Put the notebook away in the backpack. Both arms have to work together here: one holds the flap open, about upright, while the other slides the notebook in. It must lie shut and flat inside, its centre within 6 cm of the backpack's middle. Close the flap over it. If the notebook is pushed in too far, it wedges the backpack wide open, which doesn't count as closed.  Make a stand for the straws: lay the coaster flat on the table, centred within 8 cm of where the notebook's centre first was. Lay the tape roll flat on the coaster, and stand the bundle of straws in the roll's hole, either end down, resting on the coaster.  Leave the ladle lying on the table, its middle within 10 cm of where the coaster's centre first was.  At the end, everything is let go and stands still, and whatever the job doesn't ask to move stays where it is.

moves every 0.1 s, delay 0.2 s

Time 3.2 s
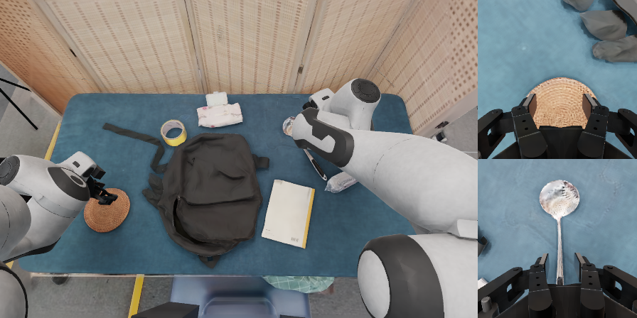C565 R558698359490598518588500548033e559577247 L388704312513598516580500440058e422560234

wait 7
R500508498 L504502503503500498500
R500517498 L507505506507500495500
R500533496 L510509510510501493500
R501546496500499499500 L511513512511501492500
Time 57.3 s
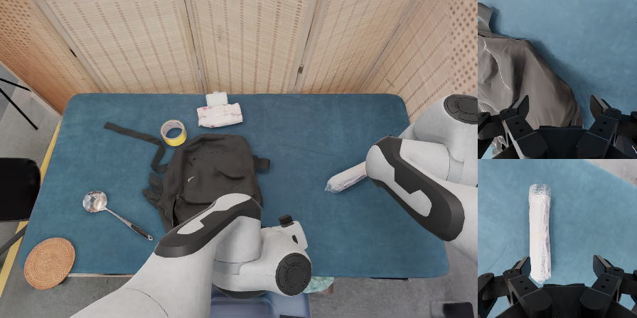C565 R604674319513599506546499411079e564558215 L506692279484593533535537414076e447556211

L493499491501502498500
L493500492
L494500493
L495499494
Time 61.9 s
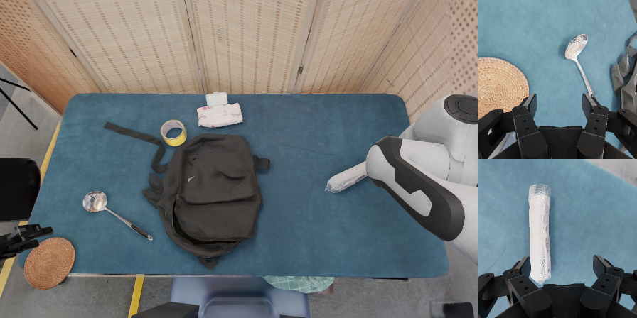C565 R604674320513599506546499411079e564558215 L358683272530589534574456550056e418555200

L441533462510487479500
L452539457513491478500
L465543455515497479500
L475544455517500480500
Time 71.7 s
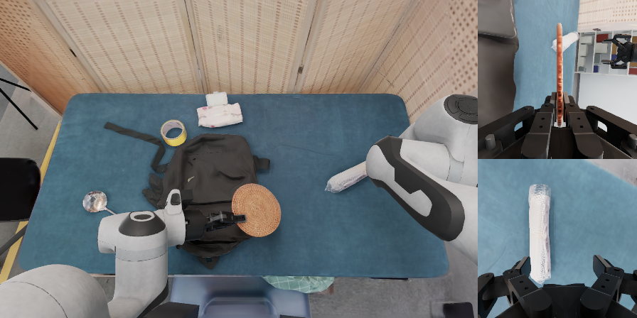C565 R604674320513599506546499411079e564558215 L501677284589542518541409507007e437554206

L583536508498501503493
L583538509499501503493
L574538510
L566538510499501502493
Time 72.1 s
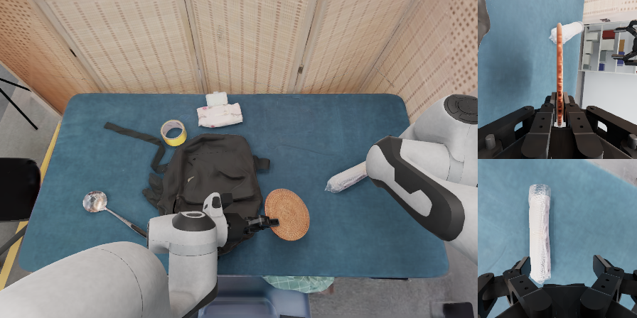C565 R604674320513599506546499411079e564558215 L524684283588545517544411508007e443556219

L546537511
L531536512
L519532511
L513528511
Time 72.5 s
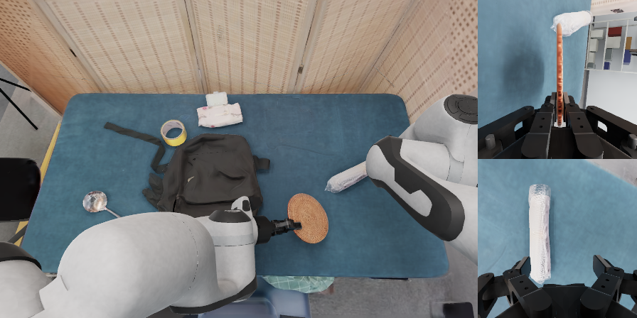C565 R604674320513599506546499411079e564558215 L541696283587548515547412509007e451563235

L510518511
L510508510
L511500510
L511496509
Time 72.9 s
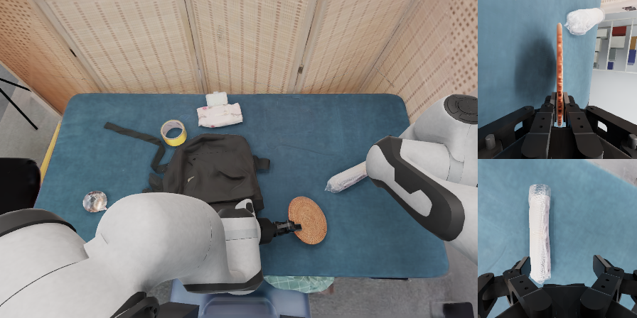C565 R604674320513599506546499411079e564558215 L541703283586549514548413509007e453568243

L510496508
L510496508
L508497507
L506499504
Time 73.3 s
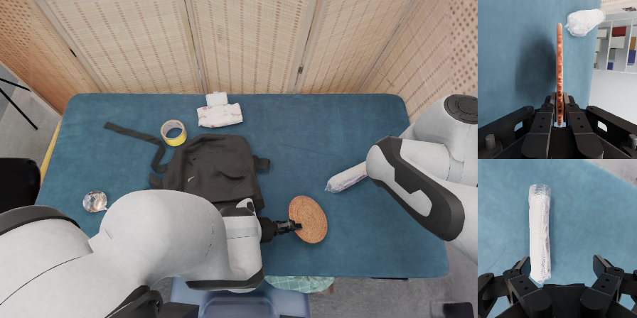C565 R604674320513599506546499411079e564558215 L542703284586548515547412509007e454569244

L503500502
hold
hold
hold
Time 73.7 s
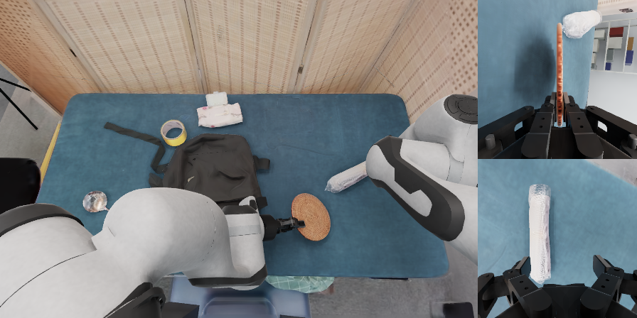C565 R604674320513599506546499411079e564558215 L544703286587547515546412508007e454569245

hold
hold
L502501500500500501524
L505504500500500502524
L502512500499500509526
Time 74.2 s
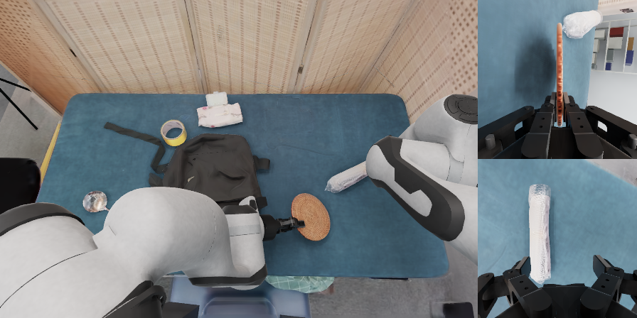C565 R604674320513599506546499411079e564558215 L544703286587547515547412509007e454569245

L499521500497500516518
L496526500496500521513
L495528500495499523505
L490521499494499525500
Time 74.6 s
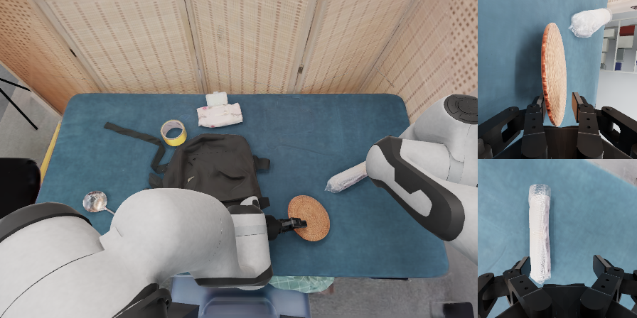C565 R604674320513599506546499411079e564558215 L544707286582555515555417508034e456570245

L484514498493499527500
L482504498494499525500
L482496500495499523500
L488487501496498516500
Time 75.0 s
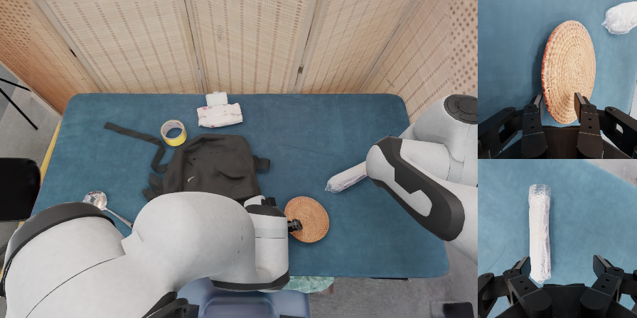C565 R604674320513599506546499411079e564558215 L540713284565575511575434512038e460572245

L492480502497498511500
L494478504498497507500
L491479502498498506500
L487478500498498506500
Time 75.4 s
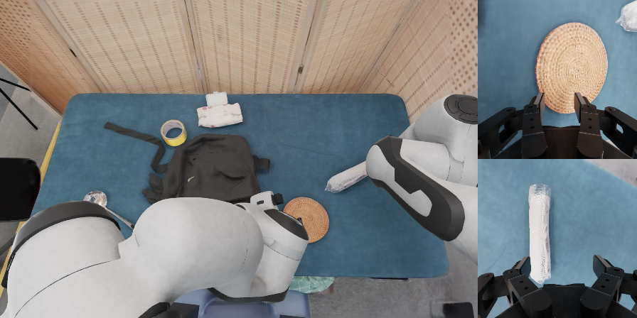C565 R604674320513599506546499411079e564558215 L538709284551586509585449513038e459571244

L483473498498498507500
L473465502498499507500
L465459506498500508500
L451455515498501509500
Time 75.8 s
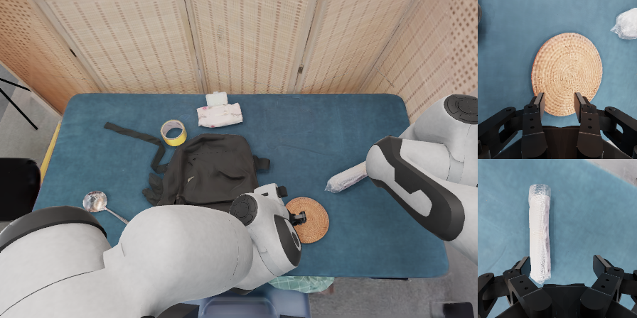C565 R604674320513599506546499411079e564558215 L538704288546589508588454514038e455567239

L440455522498502510500
L430457528498503510500
L425460532498503511500
L419469536499502511500
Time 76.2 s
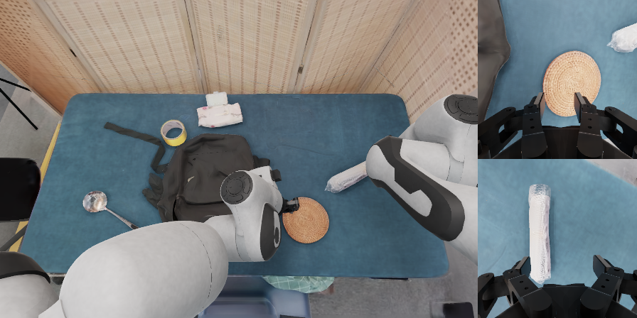C565 R604674320513599506546499411079e564558215 L526692297539592506591460510038e450560228

L415476540500502512500
L415488543501501511500
L417497546502501511500
L419505548503502510500
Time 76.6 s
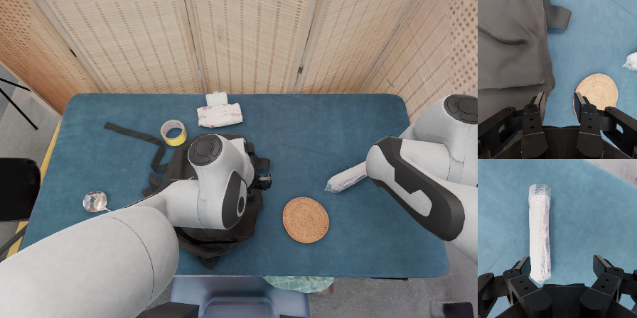C565 R604674320513599506546499411079e564558215 L502684312530595507595469507038e443557223

L420511550503502510500
L422515552503503510500
L422518554503503510500
L423518557504502510500
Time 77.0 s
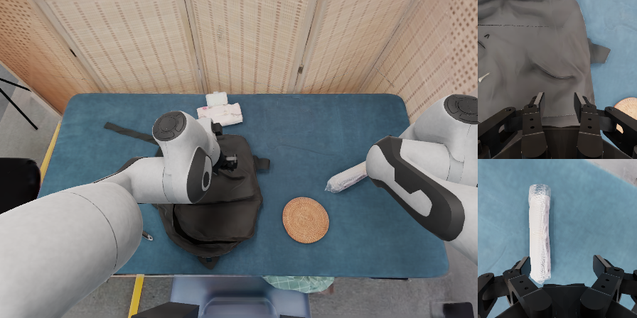C565 R604674320513599506546499411079e564558215 L481684325522597512597477505038e439558226

L423518558505502510500
L424518560506502510500
L424518561506502509500
L428518558506502509500
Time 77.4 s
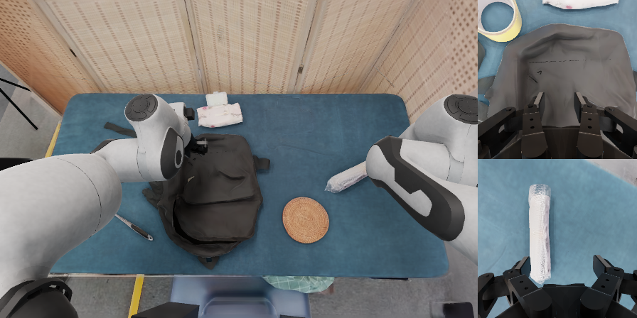C565 R604674320513599506546499411079e564558215 L454688343512598517599487503038e436562237

L431517556505502509500
L442516549505502508500
L451513543504502506500
L462511534503502505500
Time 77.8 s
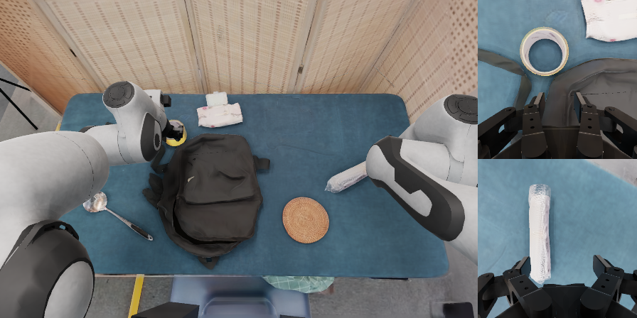C565 R604674320513599506546499411079e564558215 L436691357505597522600494501038e433567246

L469509527503501504500
L479506518502501503500
L487504511
L492502506
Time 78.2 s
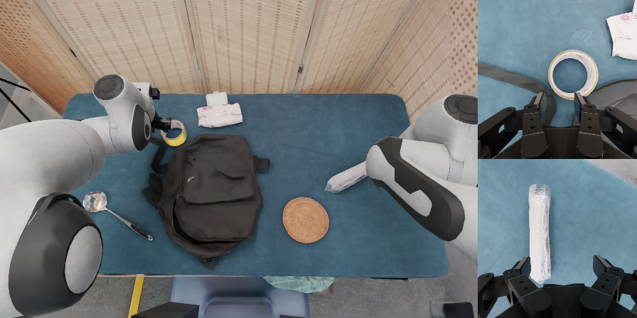C565 R604674320513599506546499411079e564558215 L424694367501597525600499500038e431572253

L494501503
L494501502
L494501501
L496502501
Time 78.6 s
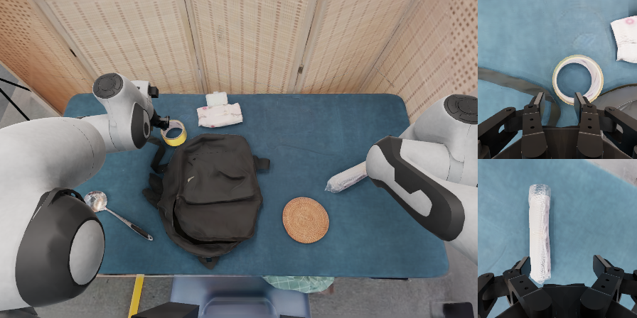C565 R604674320513599506546499411079e564558215 L423694368500597525600500499038e431573255

hold
hold
L503500500
L502499500
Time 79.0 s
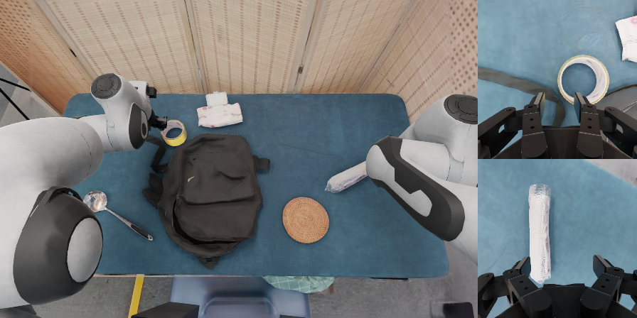C565 R604674320513599506546499411079e564558215 L422695368500597526600500499038e430573255

hold
hold
hold
hold
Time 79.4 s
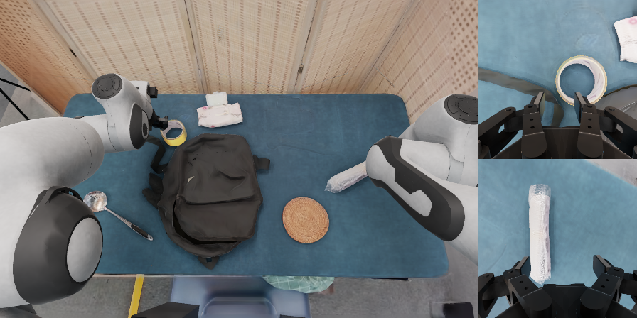C565 R604674320513599506546499411079e564558215 L422695368500597526600500499038e430573255

L500505504
L500511509
L500520516
L500528522
L501532521
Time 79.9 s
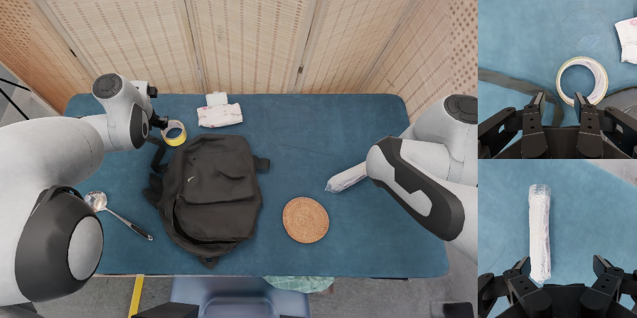C565 R604674320513599506546499411079e564558215 L422696369500597526600500499038e430575257

L501534519
L501533513
L501531509
L500526506
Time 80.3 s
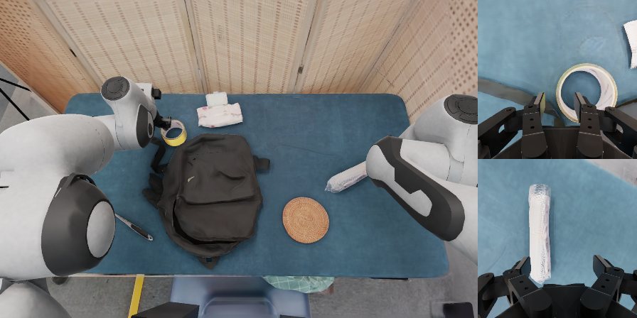C565 R604674320513599506546499411079e564558215 L422706374500597525600500499038e430580263

L500522505
L501514505501500499482
L501507504501500499482
L501502504500500499465
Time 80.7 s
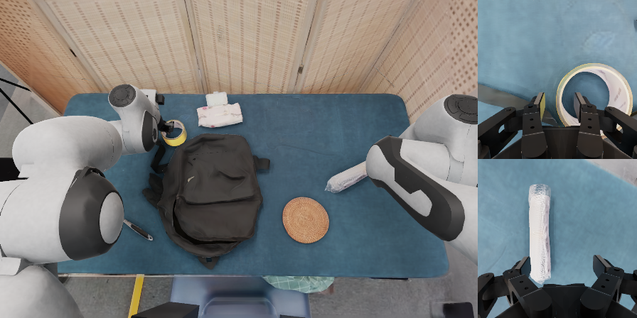C565 R604674320513599506546499411079e564558215 L422712374500597525600501499036e430585266

L501499503500500500474
L501499503500500500482
L501500502500500500490
L501493501500500500491
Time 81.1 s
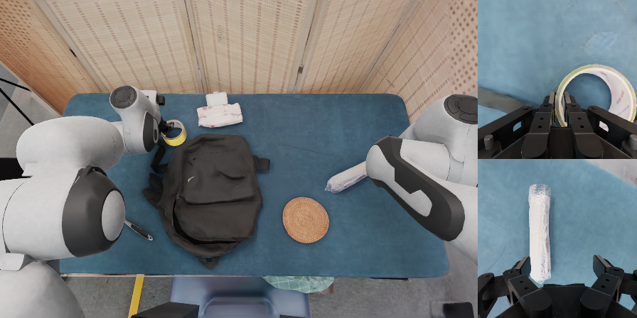C565 R604674320513599506546499411079e564558215 L422713375500597526600501499010e429586267

L501486500500500500491
L501473498
L501461495
L501448488
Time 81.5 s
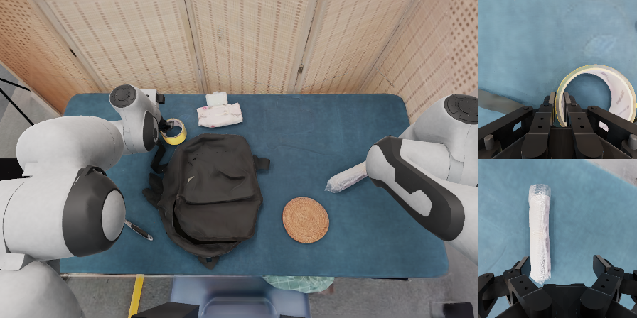C565 R604674320513599506546499411079e564558215 L422712376500596527600501499009e429585266

L501439481
L501441476
L501446471497500500491
L501458471497500500491
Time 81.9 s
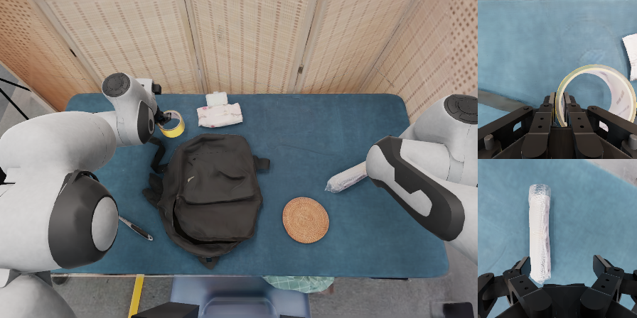C565 R604674320513599506546499411079e564558215 L422700378500596528600500499009e429580263

L501469472496500500491
L501482475496500500491
L501491478497500500491
L501496481
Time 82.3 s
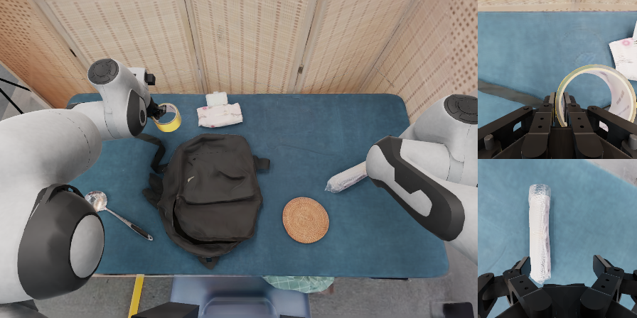C565 R604674320513599506546499411079e564558215 L422687375500596528600500499009e430574256

L501498483
L501497484
L501496485
L501495487
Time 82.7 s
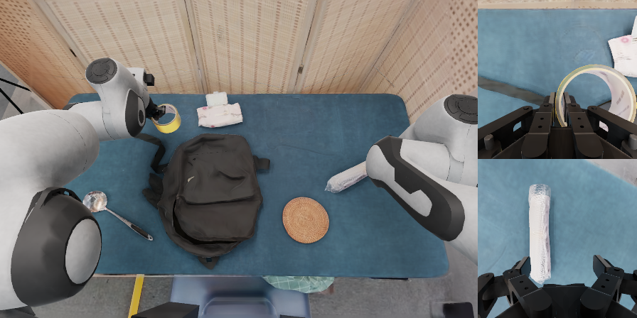C565 R604674320513599506546499411079e564558215 L422687374500596527600500499009e430572254

L501495490
L501496494
L500498497
L500501500
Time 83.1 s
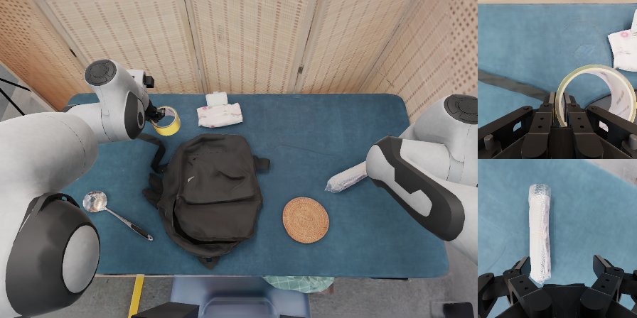C565 R604674320513599506546499411079e564558215 L422686370500597526600500500009e431571252

L500502502
L500503502
L500502503
L500502503
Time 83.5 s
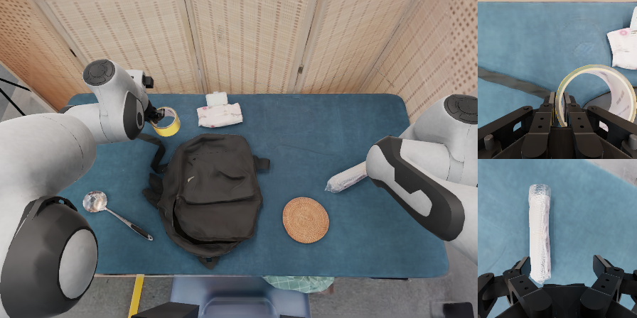C565 R604674320513599506546499411079e564558215 L422686370500597526600500500009e431570251

L500502503
L500502503
L500502503
L500502503
L509502498500502500491
L519501493500504500491
L534500484500507500491
L545499476500510500491
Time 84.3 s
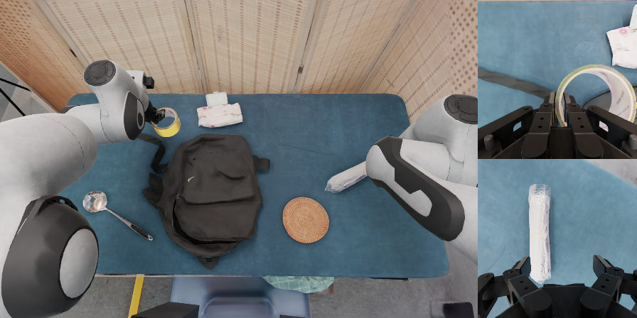C565 R604674320513599506546499411079e564558215 L423686369500597525600500498009e431570251

L559497464501513500491
L568494456502516500491
L574492450503517500491
L576491447503518501491
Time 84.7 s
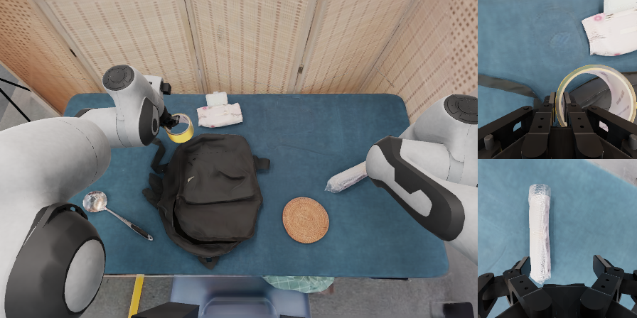C565 R604674320513599506546499411079e564558215 L437688364503597523599499488009e434569250

L576491446503519501491
L575491446503519501491
L573491447503519501491
L572492448504519501491
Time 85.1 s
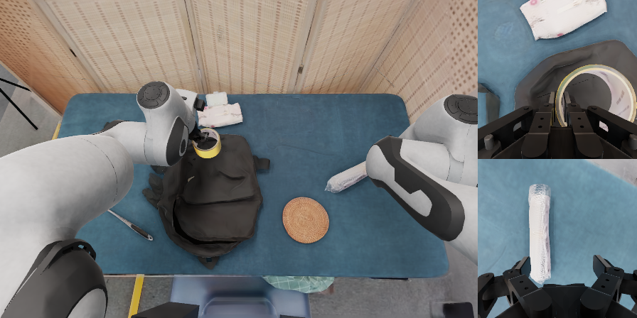C565 R604674320513599506546499411079e564558215 L466688349509597521595498468009e440564242

L572492450504519501491
L572493450504519501491
L572493451504519501491
L573494452504519500491
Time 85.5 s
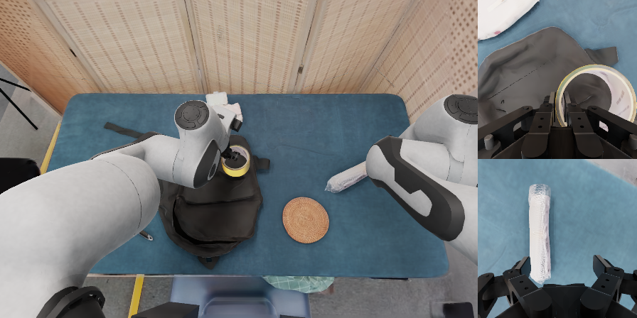C565 R604674320513599506546499411079e564558215 L490687335513597519586498450009e444562236

L573494453504518500491
L573494454504518500491
L572496456504517500491
L573498458504516500491
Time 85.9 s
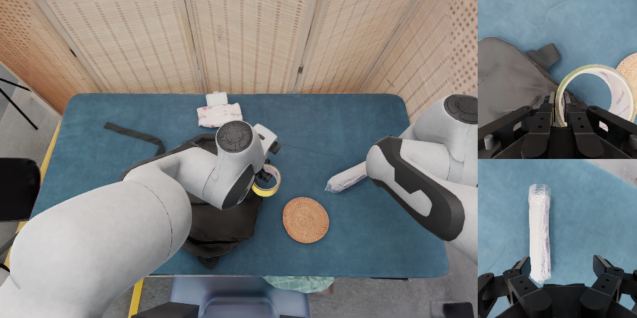C565 R604674320513599506546499411079e564558215 L511687322517597516576498435009e448561233

L566510466503513499491
L561524473503510499491
R499509505 L549540483502505499491
R497517511 L540551490
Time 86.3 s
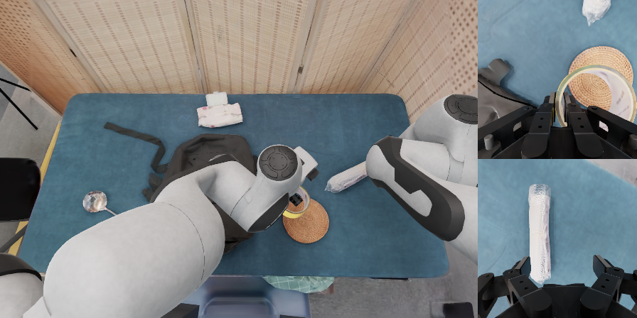C565 R604674320513599506546499411079e564558216 L532687307519597514563499422009e453562231

R495534521 L530551496
R492549530500501500500 L524547501502499498491
R492557535 L517535505502498498491
R493559539499503500500 L513525507503498498491
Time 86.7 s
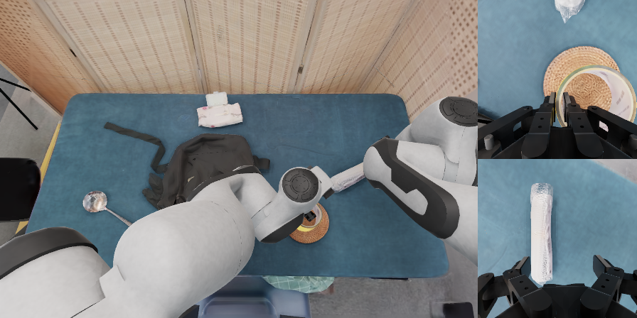C565 R603678321513599507547500412079e565559218 L542700300519597513559500419009e461568237

R496549536499504500500 L510517507503498498491
R499539533499504499500 L509513507503499497491
R501524525500503499500 L508508505502499497491
R502512519 L508504505502499497491
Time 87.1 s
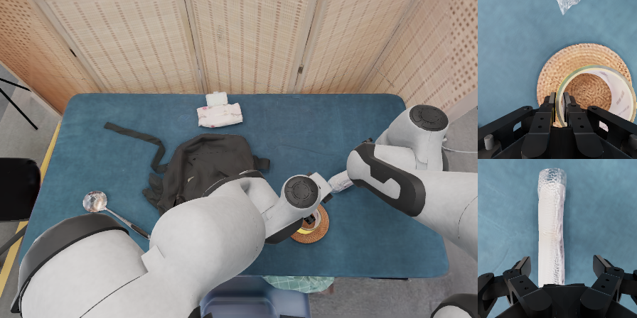C565 R600693328511599506547500412079e567565230 L544709300518597513559500420009e466573241

R503505514 L507501505502499498491
R503502511 L507499505503499498491
R503502510 L507498505503499498491
R502503508 L507498504502499498491
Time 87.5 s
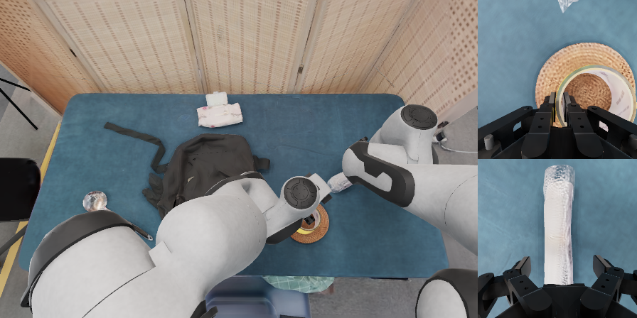C565 R599697331511599507546501411079e568568235 L544711301519597513559500420009e467574242

R502504507 L506499503
R501504505 L504500502
R501503502 L503501501
hold
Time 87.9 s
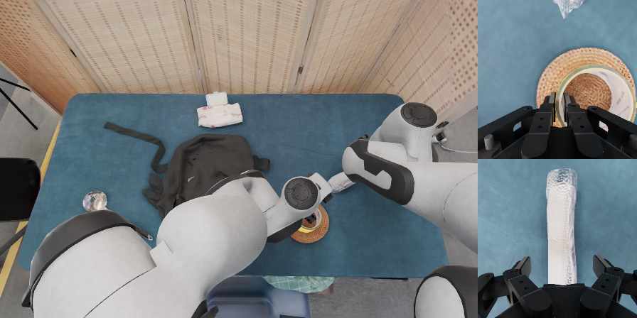C565 R600697333512599507545501411079e568568235 L546711302520597515560500420009e467574243

hold
R501498498
R500498498
R500498498
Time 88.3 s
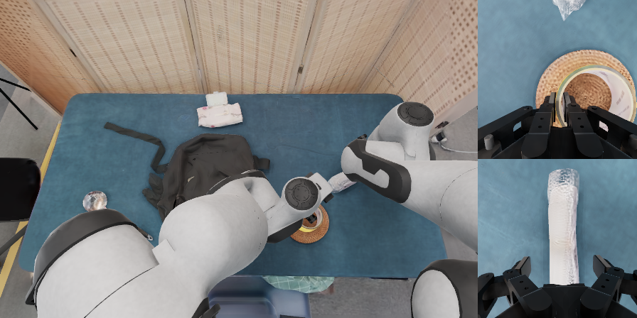C565 R600698334513599507544500410079e568569237 L546711302520597515560500420009e468575243

R500498498
R500499498
R500499498
R500498499
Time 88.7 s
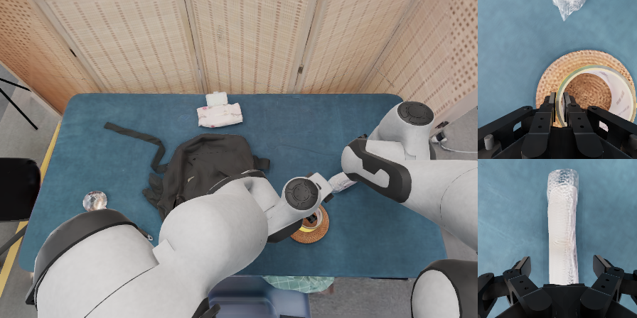C565 R600698334513599506544500410079e568569237 L546711302520597515560500420009e468575243

R500498499
R499508498 L499499500500500500531
R497517497 L499499500500500500531
R496530496 L499499500500500500530
R495542496 L499499500500500500521
R498547499 L499490500500500500513
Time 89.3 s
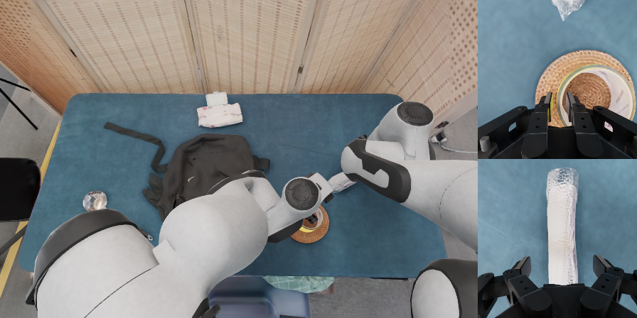C565 R600699333512599505545499410079e568570237 L546711302520597515560500420023e468575243

R501546501 L499481500500500500505
R503540503 L496466498
R504534505 L491454496
R504522506502501499474 L474447488
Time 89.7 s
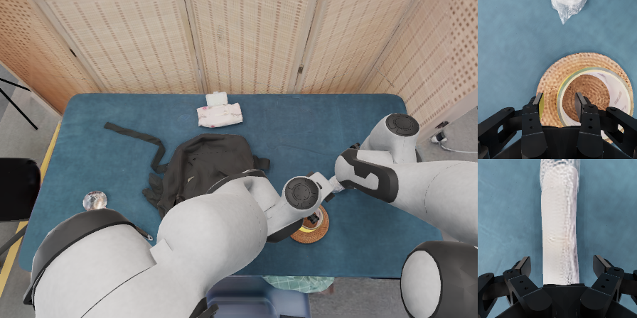C565 R599710331512599504545498411079e569573242 L547709302521596516560500420040e467574242

R503514508502501499474 L459444481
R500511507502500500460 L451445477
R499508507502500500460 L443452473
R500506507502500500460 L434457472499500503500
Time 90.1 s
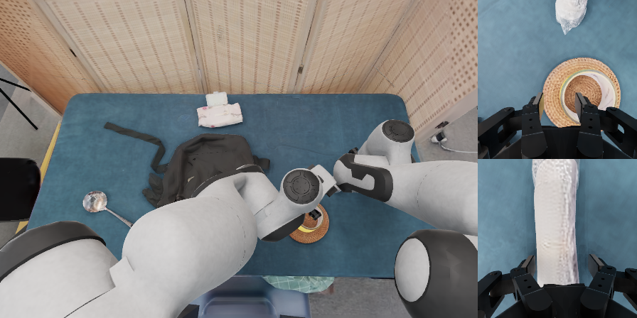C565 R600715331512599504544498410063e569576245 L544696302522596516561499421040e460567237

R501505507502500500460 L428458472498498503500
R500506505502500500460 L420459477497495504500
R500506503502500500460 L414458482496492505500
R500498502501500500460 L410460489495488505500
